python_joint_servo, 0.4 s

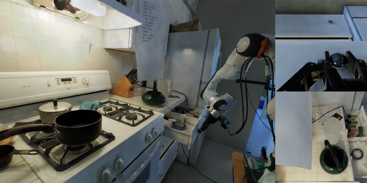R joints -54 30 4 -129 80 162 -128, 345 -411 60, 43 -1 -90, 0 100 -1, 33. Camera 259 671 544, 53 -82 -22, -83 -55 8
arm.servo_j([-0.946, 0.529, 0.063, -2.259, 1.399, 2.823, -2.227])
arm.gripper.move(0.033)

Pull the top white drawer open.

arm.servo_j([-0.940, 0.529, 0.064, -2.253, 1.389, 2.820, -2.207])
arm.gripper.move(0.047)
